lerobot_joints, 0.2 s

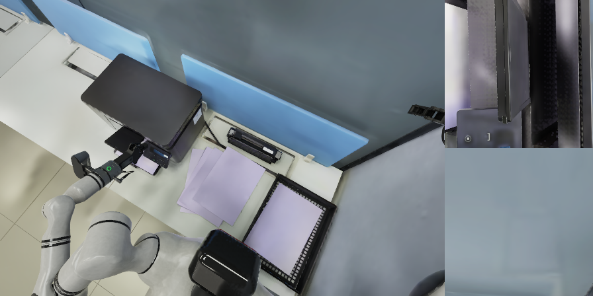R joints 122 56 -85 1 -144 -98 170, 526 -232 604, 62 9 -78, 13 -99 -1, 62. L joints 53 -98 -119 -119 -100 53 143, 239 426 240, 85 -2 -52, 52 -2 85, 0. Camera 132 38 1003, 29 16 -94, 49 -87 0
{"right_j1.pos": 122.5, "right_j2.pos": 56.1, "right_j3.pos": -84.8, "right_j4.pos": 0.6, "right_j5.pos": -143.6, "right_j6.pos": -97.6, "right_j7.pos": 170.5, "right_grip.pos": 100, "left_j1.pos": 53.2, "left_j2.pos": -98.4, "left_j3.pos": -119.5, "left_j4.pos": -118.9, "left_j5.pos": -99.6, "left_j6.pos": 53.4, "left_j7.pos": 143.1, "left_grip.pos": 0}

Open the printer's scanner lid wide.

{"right_j1.pos": 122.5, "right_j2.pos": 56.1, "right_j3.pos": -84.8, "right_j4.pos": 0.6, "right_j5.pos": -143.6, "right_j6.pos": -97.6, "right_j7.pos": 170.5, "right_grip.pos": 100, "left_j1.pos": 50.1, "left_j2.pos": -99.8, "left_j3.pos": -118.3, "left_j4.pos": -115.8, "left_j5.pos": -97.3, "left_j6.pos": 51.3, "left_j7.pos": 143.2, "left_grip.pos": 0}
